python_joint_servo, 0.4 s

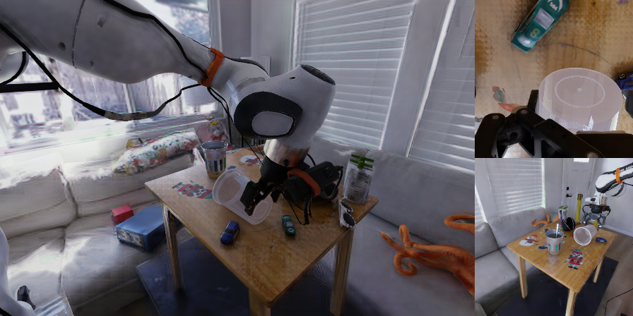R joints -4 3 -20 -114 20 108 -116, 514 -145 56, 0 34 -94, -100 8 3, 88. Camera 126 -458 399, 65 66 -39, 71 -71 -2
arm.servo_j([-0.074, 0.053, -0.348, -1.994, 0.357, 1.882, -2.027])
arm.gripper.move(0.088)

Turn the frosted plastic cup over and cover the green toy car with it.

arm.servo_j([-0.070, 0.031, -0.345, -2.030, 0.361, 1.920, -2.034])
arm.gripper.move(0.044)
